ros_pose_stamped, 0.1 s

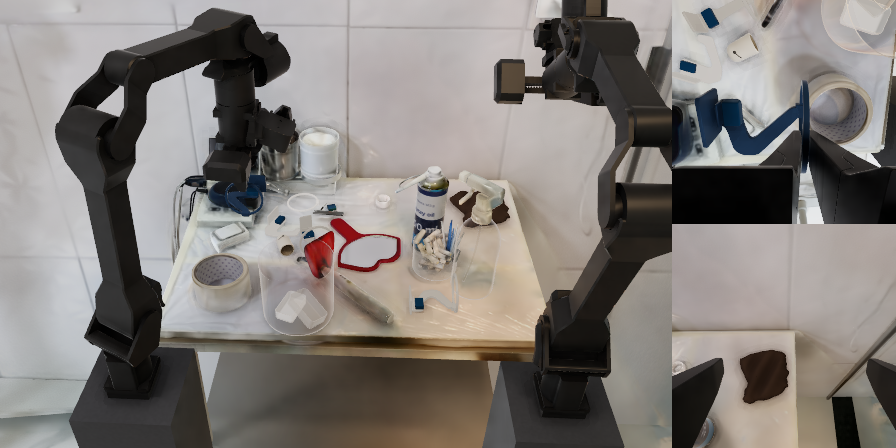R 359 -299 292, 77 1 -63, 1 -100 0, 86. L 250 172 182, -1 1 -100, -100 6 1, 3. Camera -610 -26 741, 80 5 -59, 6 -100 0
right_pose: {position: {x: 0.3585, y: -0.2988, z: 0.2919}, orientation: {x: -0.904, y: -0.005, z: -0.428, w: 0.004}}
right_gripper: {position: 0.0860}
left_pose: {position: {x: 0.2502, y: 0.1720, z: 0.1818}, orientation: {x: -0.684, y: 0.729, z: 0.007, w: 0.002}}
left_gripper: {position: 0.0029}

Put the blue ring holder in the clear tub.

left_pose: {position: {x: 0.2277, y: 0.1465, z: 0.1852}, orientation: {x: -0.694, y: 0.720, z: 0.001, w: -0.009}}
left_gripper: {position: 0.0005}
